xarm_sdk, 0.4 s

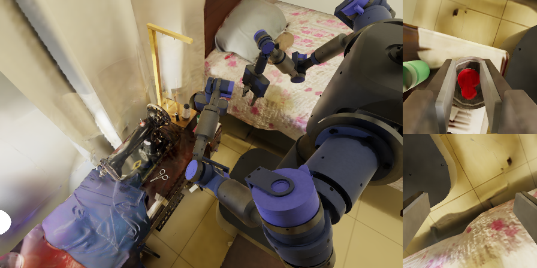R 318 -231 251, 4 8 -100, 86 -51 0, 70. L 440 -48 218, 7 -27 -96, -97 -25 0, 19. Camera 124 574 1071, 29 -48 -83, -85 -53 1
right.set_servo_cartesian([317.7, -231.4, 251.4, -179.7, -5.0, 59.5])
right.set_gripper_position(661)
left.set_servo_cartesian([439.7, -48.4, 217.6, -179.9, -16.1, -75.5])
left.set_gripper_position(183)

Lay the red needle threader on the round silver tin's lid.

right.set_servo_cartesian([317.8, -231.4, 251.4, -179.8, -5.1, 59.5])
right.set_gripper_position(665)
left.set_servo_cartesian([438.0, -49.7, 211.3, -179.9, -16.1, -75.8])
left.set_gripper_position(313)
